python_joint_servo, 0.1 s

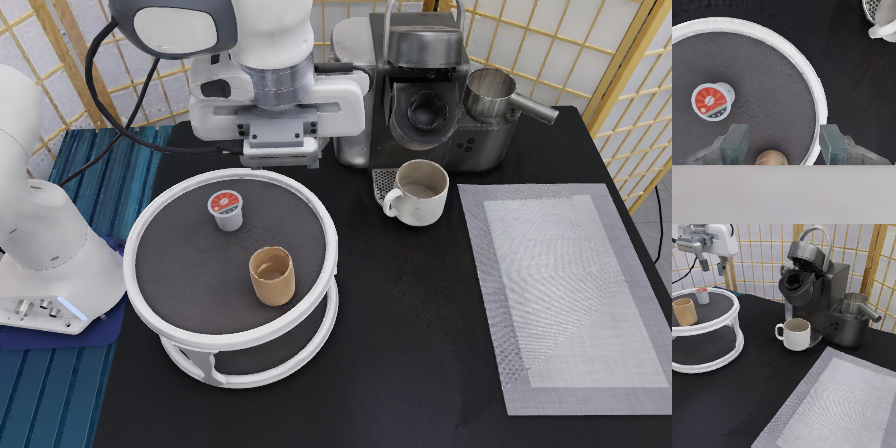R joints 1 -31 -1 -152 0 121 135, 367 5 308, 0 0 -100, 100 -1 0, 60. Camera 408 -444 785, 3 58 -81, 100 -5 0
arm.servo_j([0.022, -0.543, -0.014, -2.657, 0.001, 2.115, 2.362])
arm.gripper.move(0.060)

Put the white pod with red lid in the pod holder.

arm.servo_j([0.023, -0.679, -0.014, -2.769, -0.001, 2.090, 2.356])
arm.gripper.move(0.074)
